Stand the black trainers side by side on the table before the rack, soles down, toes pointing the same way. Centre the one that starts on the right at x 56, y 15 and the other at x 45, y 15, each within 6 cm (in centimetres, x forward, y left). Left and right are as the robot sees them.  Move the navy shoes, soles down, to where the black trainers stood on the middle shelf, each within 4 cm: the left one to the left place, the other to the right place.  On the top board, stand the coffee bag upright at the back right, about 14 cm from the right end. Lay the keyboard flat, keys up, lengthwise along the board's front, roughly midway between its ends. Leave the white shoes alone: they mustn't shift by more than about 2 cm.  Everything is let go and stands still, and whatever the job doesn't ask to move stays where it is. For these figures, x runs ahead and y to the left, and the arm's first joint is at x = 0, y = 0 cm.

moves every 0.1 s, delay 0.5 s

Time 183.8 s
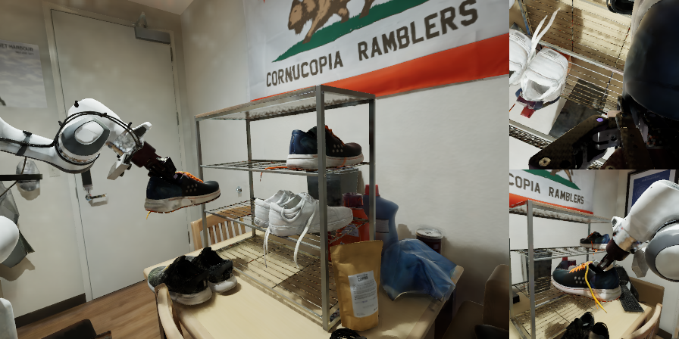C507 R434531452564571529432535564008e315477345

R520505541505505497492
R522505542504505498492
R522506543504505498492
R526506546504504499492
R530506547504504499492
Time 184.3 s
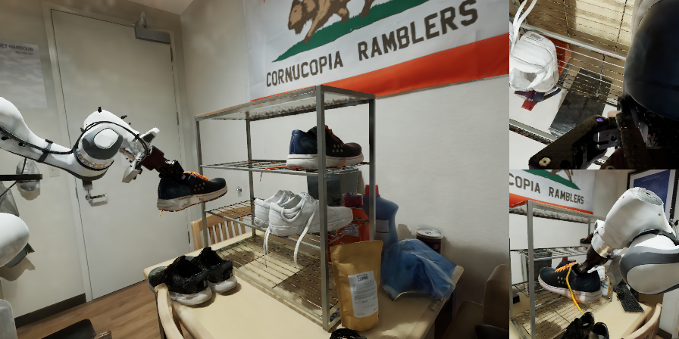C507 R438534468569567529438534570008e319475362

R528504539504503499492
R533504536504503499492
R537504535503503499492
R541507532502503499492
R542508529501503499492
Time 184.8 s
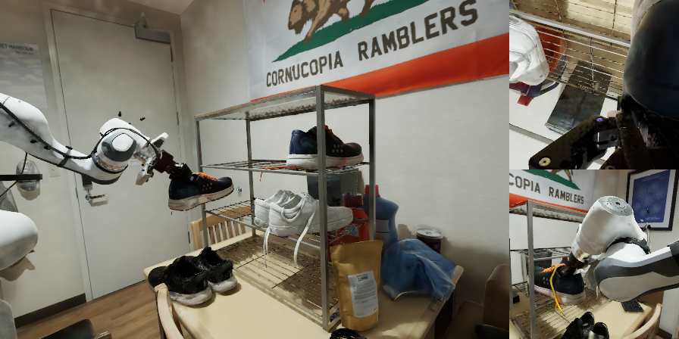C507 R442537480571565528440534573008e323476374

R534506521502502499492
R529507516502502499492
R523508513502502499492
R521509511502502499492
R519508510502502499492
